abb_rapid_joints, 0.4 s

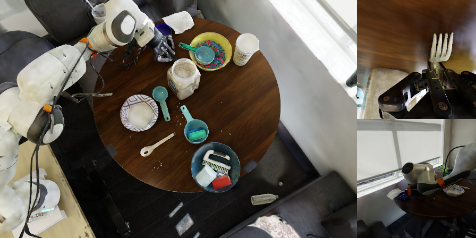R joints 21 46 3 -66 -48 113 99, 790 162 15, 37 -54 -76, 83 56 1, 12. Camera 504 -317 968, 16 25 -96, 84 -54 0
MoveAbsJ [20.8,46.3,2.6,-66.0,-47.9,112.9,98.7], vmax, fine, tool0;
g_MoveTo 11.8;

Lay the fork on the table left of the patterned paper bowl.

MoveAbsJ [23.1,39.4,3.1,-73.8,-47.7,111.9,100.8], vmax, fine, tool0;
g_MoveTo 0.0;
